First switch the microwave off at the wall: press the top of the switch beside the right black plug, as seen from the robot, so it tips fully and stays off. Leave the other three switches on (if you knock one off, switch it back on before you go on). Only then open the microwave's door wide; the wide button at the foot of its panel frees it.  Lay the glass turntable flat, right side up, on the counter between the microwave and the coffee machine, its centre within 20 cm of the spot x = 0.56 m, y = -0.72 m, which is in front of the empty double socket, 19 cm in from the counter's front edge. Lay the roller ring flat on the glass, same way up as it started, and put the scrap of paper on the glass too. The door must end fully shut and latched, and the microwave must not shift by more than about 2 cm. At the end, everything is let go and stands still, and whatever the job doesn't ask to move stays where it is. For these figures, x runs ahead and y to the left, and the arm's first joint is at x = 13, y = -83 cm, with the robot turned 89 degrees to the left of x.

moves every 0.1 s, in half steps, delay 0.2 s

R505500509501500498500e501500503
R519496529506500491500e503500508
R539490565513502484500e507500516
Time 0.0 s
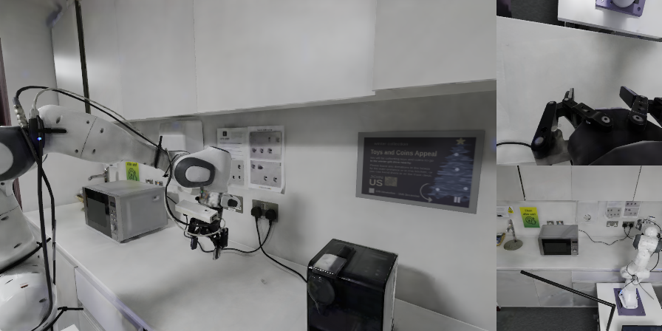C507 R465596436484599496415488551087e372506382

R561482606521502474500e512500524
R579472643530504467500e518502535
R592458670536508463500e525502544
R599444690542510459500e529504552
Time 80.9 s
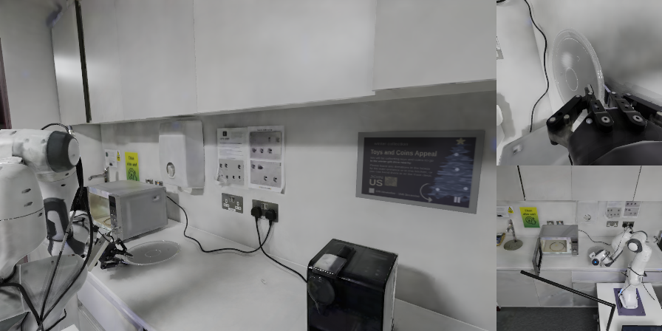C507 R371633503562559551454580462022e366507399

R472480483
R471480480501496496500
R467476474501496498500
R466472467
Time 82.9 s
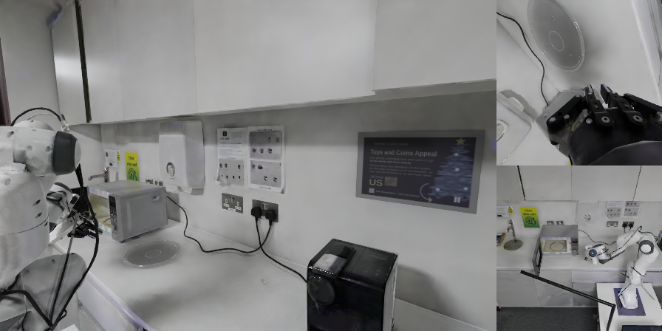C507 R335606509538570560420557484022e375507386

R442468572518510509500
R438470576519510512500
R428470584520512514500
R444472570515510510500
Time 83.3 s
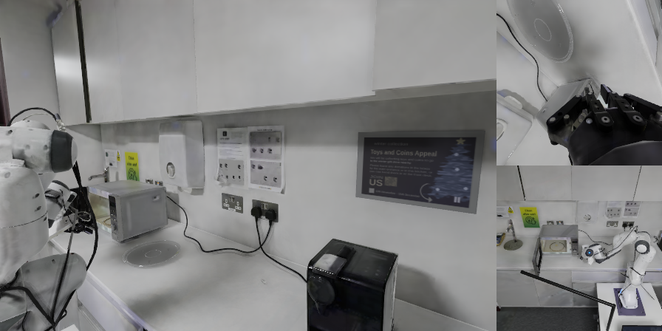C507 R326604516534570563414550490022e369507391

R441474573515512510500
R438476576517512511500
R428476584520514514500
R444476572518510509500
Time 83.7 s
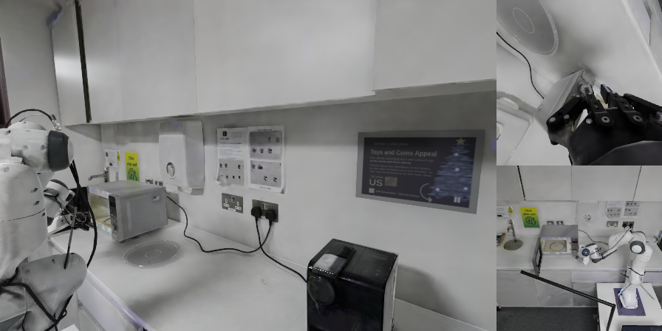C507 R317603523530569565410542497022e362507397

R440478575516512508500
R437478578517512511500
R428476585518514514500
R442478572516510508500
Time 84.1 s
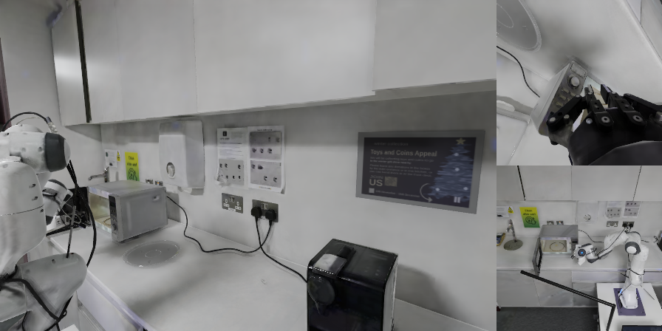C507 R308604531528568568406535503022e355509403

R441480578516510508505
R439480583517510511505
R434480592520512514500
R448478578518510509500
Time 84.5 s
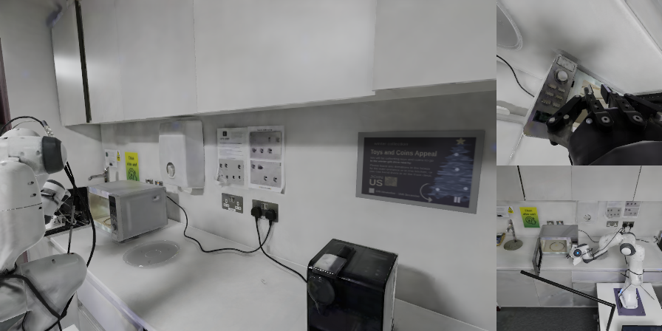C507 R300604539525567570404526509025e349512409

R450482583516508508500
R451484590516508508500
R449484602519508512500
R461482588517508507500
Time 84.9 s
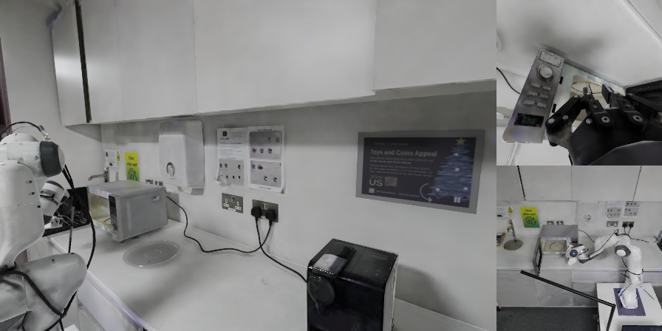C507 R292605547523565572403518514027e342516415

R466486596517506507508
R468488603516506508508
R467488610516506508506
R475486596515504506500
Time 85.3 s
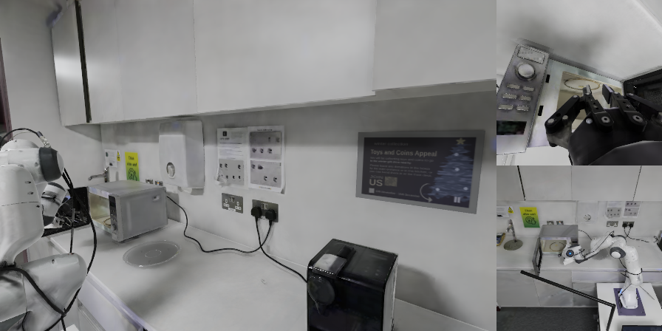C507 R286606556521563575402511518032e337521422

R477486590516504504505
R479484580514502503505
R481482574514502503505
R484480567513502501500
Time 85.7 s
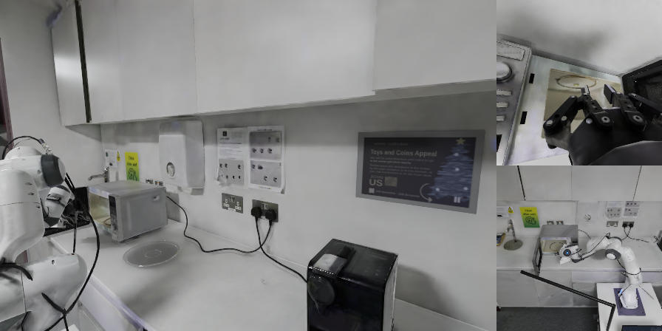C507 R282608567518562577402505520037e333527428

R487478559511502500500
R490478552511502500500
R492478548511502500500
R493478545510502497500
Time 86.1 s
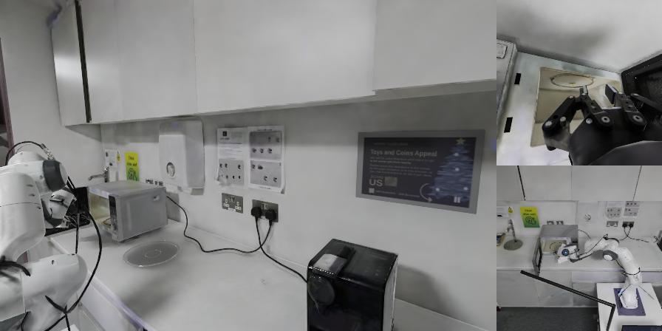C507 R280609573517560578402501520040e331532432

R494478543510502497500
R493478540510502497500
R494476536510502497500
R496476531508502497500
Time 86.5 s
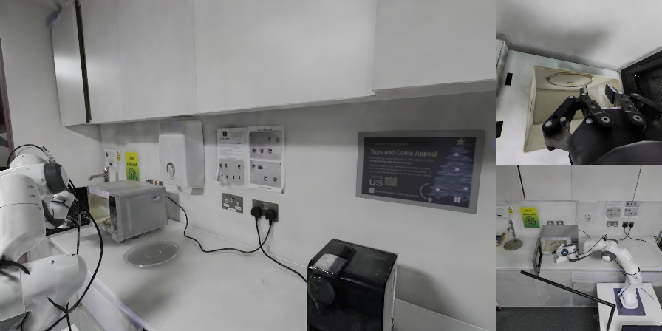C507 R279609577516559579402500521040e330534434

R499474525508502497500
R500474522506502496500
R501474520506502496500
R501474520506502496500
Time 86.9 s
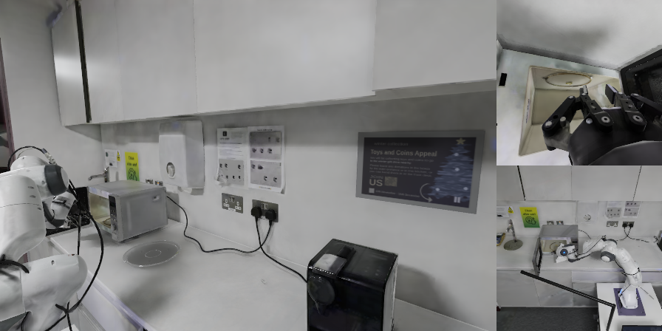C507 R279609578516559579402499521040e329536436

R502478516506502496500
R505486510504502495500
R506492507502502494500
R504496501
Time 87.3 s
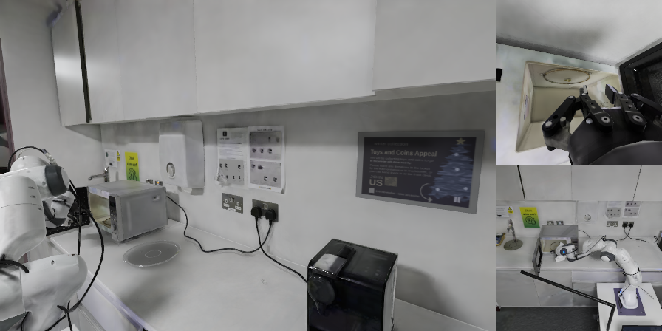C507 R278607580516557580402498521040e329537436

hold
hold
hold
R500500496
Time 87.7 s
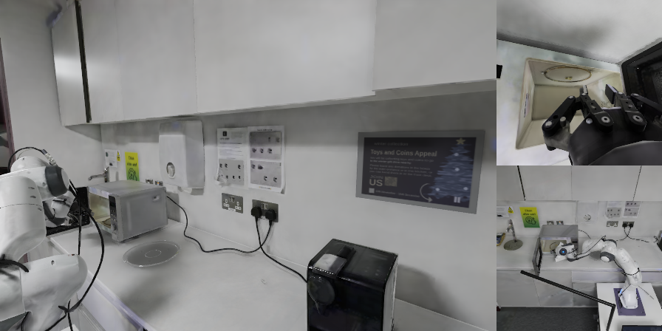C507 R279606581518556581402499522040e329537436

R500500496
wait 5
R510512523503496499500
R520522549504494500500
R526534575507492498495
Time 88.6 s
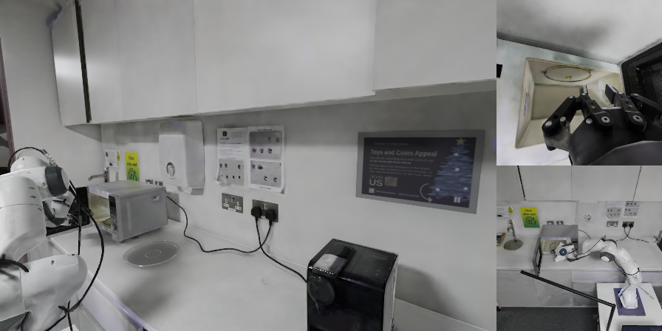C507 R279606581518556581402500522040e329538437

R527542595508488501495
R523548606511486500493
R518546606513486501500
R506534584511488500500
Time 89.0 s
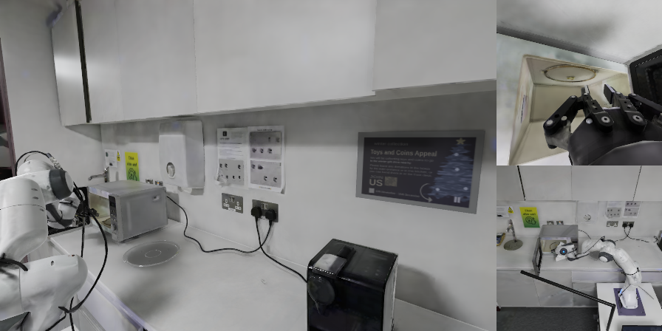C507 R284610588518555582402501520034e329542441

R495528567508488501500
R488524553508490501500
R485526544506492502500
R486530540505492504500
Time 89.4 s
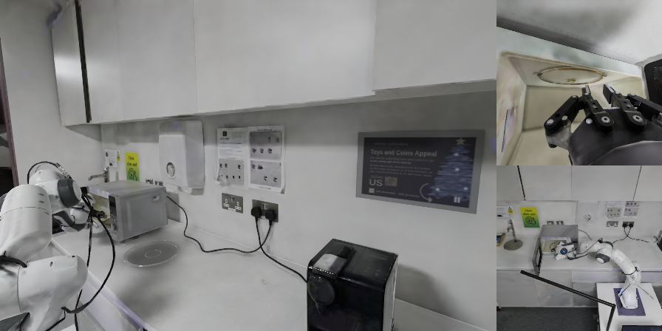C507 R288616598516552584402502518032e330551448

R488530532503492503500
R490526526503494503500
R490522520503494503500
R490520515502494505500
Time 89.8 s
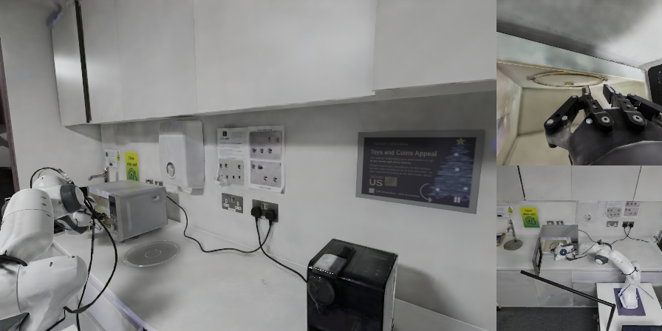C507 R287620602516551585401502517032e330556451

R490520513502494505500
R491520512502494505500
R493516512502494505500
R493510512502496505500
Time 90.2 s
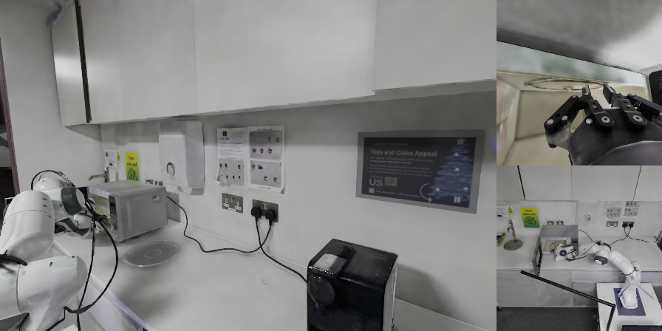C507 R287623602515551585401502516032e330558451

R495510513502496505500
R497512514502496505500
R499514514502496505491
R500516517502496505491
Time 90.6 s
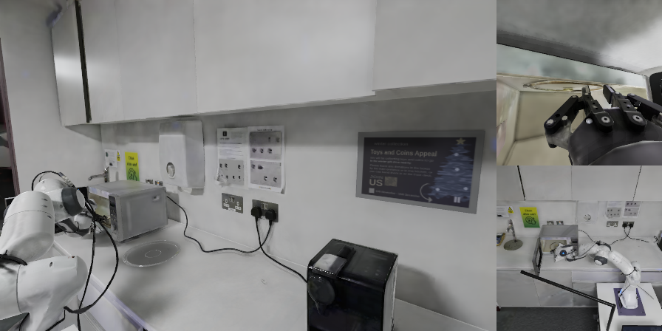C507 R287623603515551585401502516032e330559452

R502516518502496505488
R502516518502494505495
R499514514502494505500
R497516512502494505500
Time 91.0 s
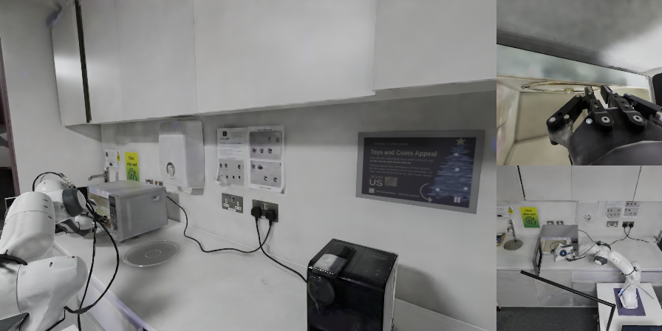C507 R288624604515551585401502516020e330560452

R494516509500496504500
R494516509500496504500
R494514509500496504482
R495514507500496504482
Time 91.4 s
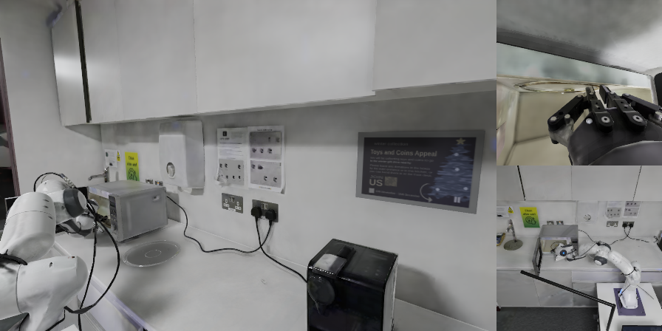C507 R288624604515550585401502516017e330561453

R495516507500496504484
R494522500499496504493
R497522497499500504493
R498522495497500503493
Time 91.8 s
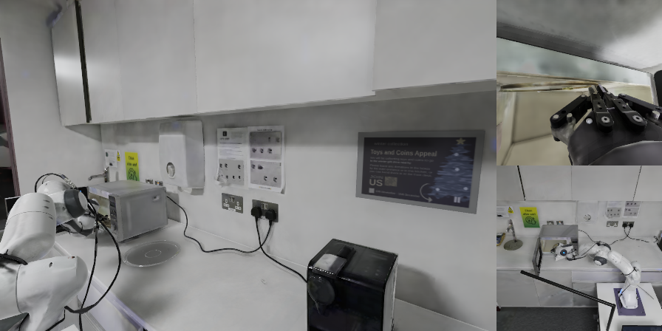C507 R288623606513549586401501514006e331562453

R498522493
R498522493
R498522493
R498522493
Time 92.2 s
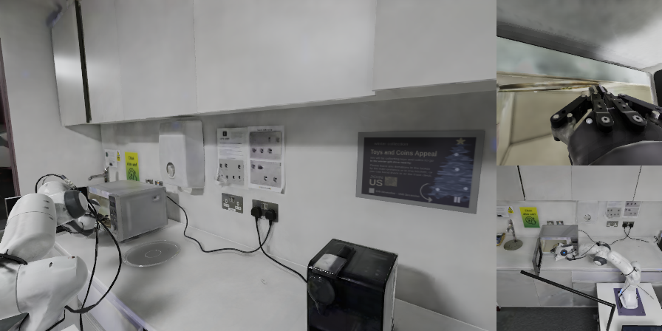C507 R288623606512549586401501513006e331562454

R499522491
R499522491
R499522491
R499522491
R499522491
R499522491
R499522491
R499522491
R499522491
R499522491
R499522491
R499522491
R499522491
R500520494
R501518496
R501518496497502503514
R501518496497502501507
R500518496496502500507
R500510496
R502510494
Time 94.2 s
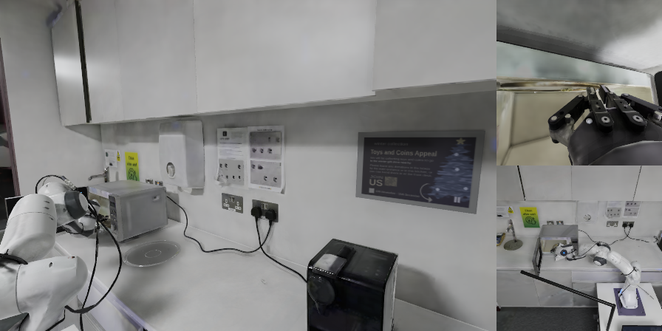C507 R288624606512549586401500514013e331563454

R502510494
R500500500500500500500
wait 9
R500502500498502499500
R500502500498502499487
R500502500498502499487
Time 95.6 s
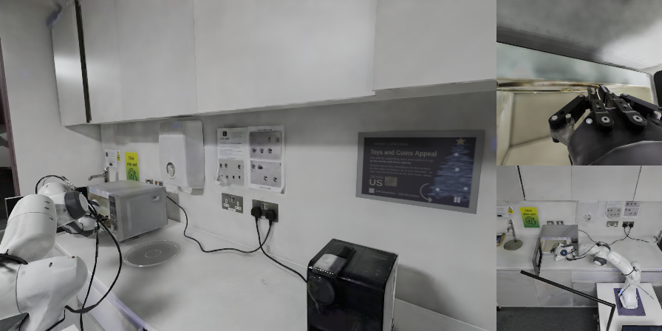C507 R287624607512549586401500514012e331563454

R500502500498500499490
R499502497496500499493
R499502497496500499493
R499502497498500499493
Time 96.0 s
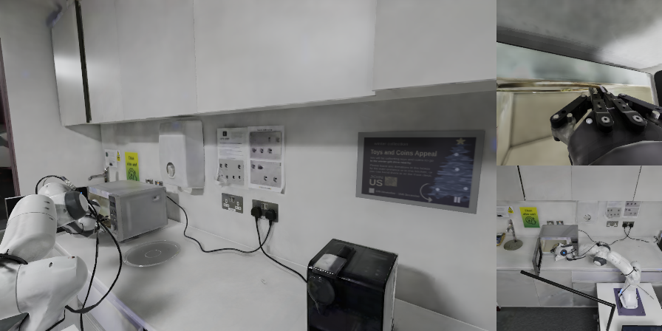C507 R287624607512549586401499514006e331564454

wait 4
R498496499
R495488502
R494482504
R493474506
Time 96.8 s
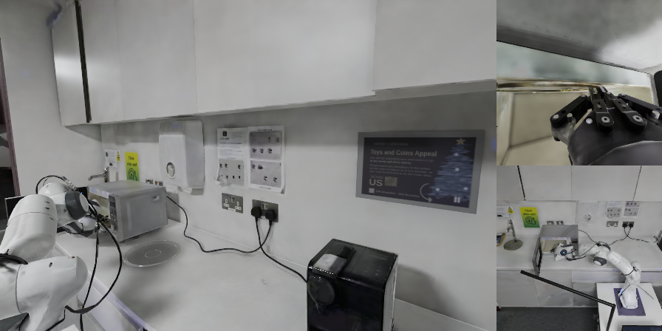C507 R287624607512549586401500513006e331564454

R492462510
R491452512
R492438514
R493424519
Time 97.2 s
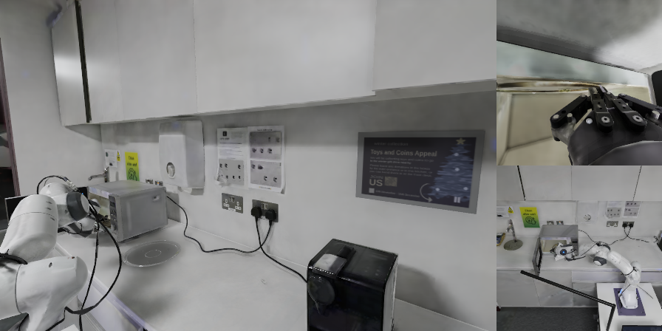C507 R286624607511551585401499513006e331564455

R498430516
R501442513
R505456510
R505462509
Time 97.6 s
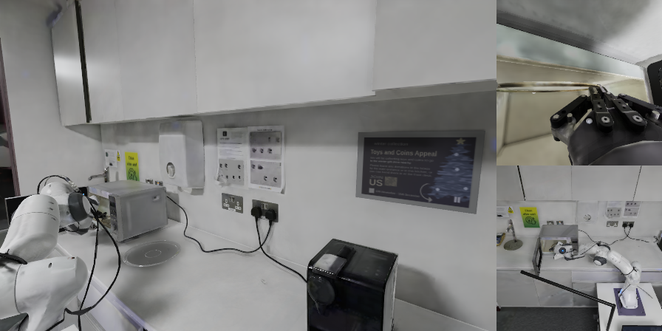C507 R284620608511551585401499513006e332565455

R505464509
R504466506
R501476503
R501488498
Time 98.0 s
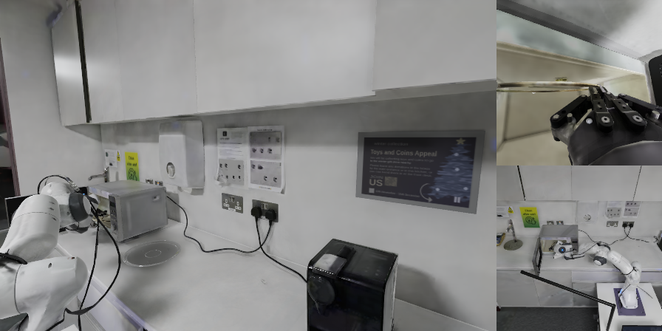C507 R285617609511550586401499513006e332565455

R501496496
R501498496
R501500496
R501500496
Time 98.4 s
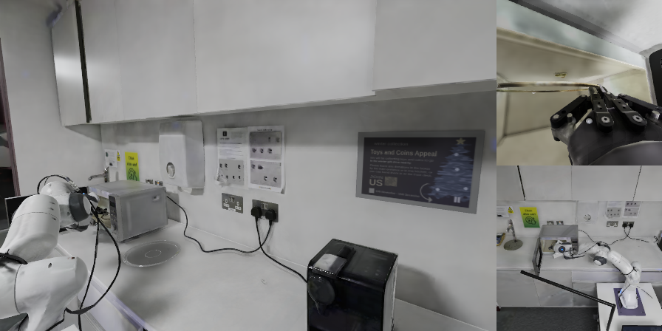C507 R285614610512549586401500514006e332565455

R501500496
R501500496
R501500496
R501500496
R501502496
R501502496
R501502496
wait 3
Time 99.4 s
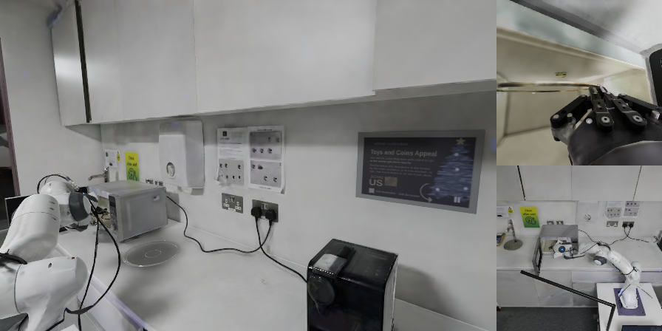C507 R285614609512550586401500514006e332564455

hold
hold
hold
R474498483498502499494
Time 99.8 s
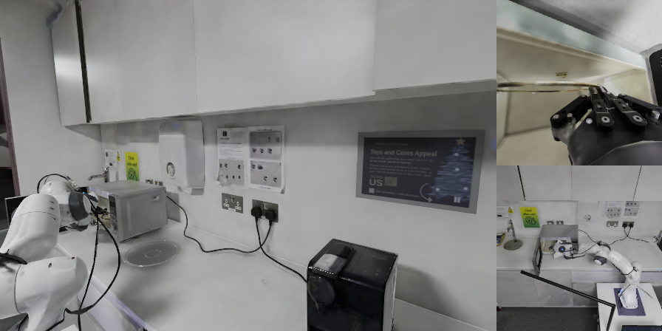C507 R285614609512550586401500514006e332563455

R449494467496504500494
R439492459494506500494
R431488447493508502494
R433488441493510502494
R444492446494510504494
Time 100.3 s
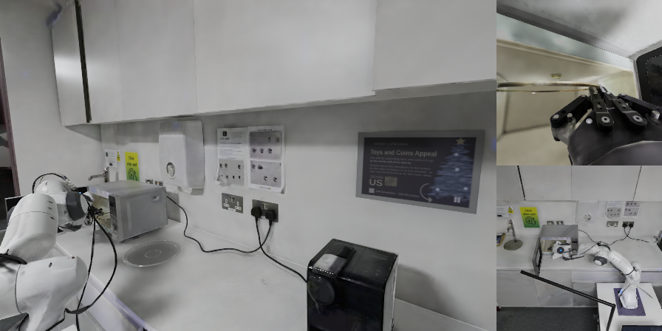C507 R279614605513551585401501515006e330562453

R453494439496512505494
R461496429496512505494
R464496421496514505493
R480494441498512506493
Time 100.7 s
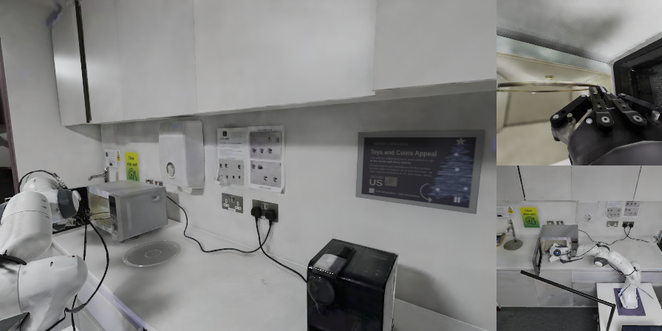C507 R268612596516554583401502517006e325559449

R486490437500514504493
R491490430502514505493
R491490419503514503493
R495490436503512503493
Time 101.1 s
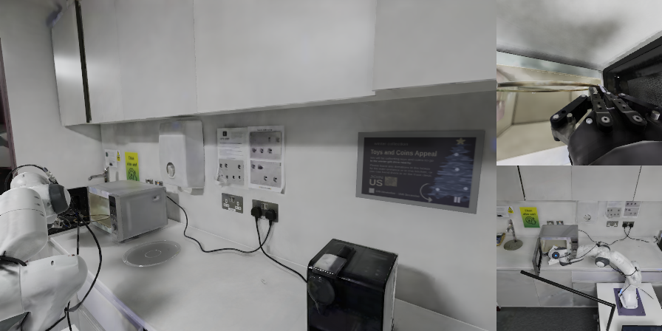C507 R262612586518556581402502521006e322553443

R504488431506514502493
R514488426506514502493
R518488417506516502493
R519488436505512504493
